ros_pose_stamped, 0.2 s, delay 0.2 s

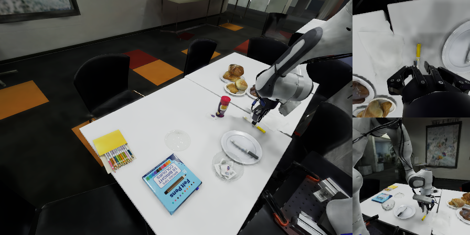R 438 -182 38, 0 1 -100, -1 100 1, 34. Camera 248 528 607, 54 -46 -71, -58 -81 8
pose: {position: {x: 0.4382, y: -0.1817, z: 0.0379}, orientation: {x: 0.004, y: -1.000, z: -0.006, w: 0.001}}
gripper: {position: 0.0339}

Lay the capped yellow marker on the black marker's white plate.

pose: {position: {x: 0.4426, y: -0.1840, z: 0.0152}, orientation: {x: 0.008, y: -1.000, z: 0.000, w: 0.003}}
gripper: {position: 0.0342}
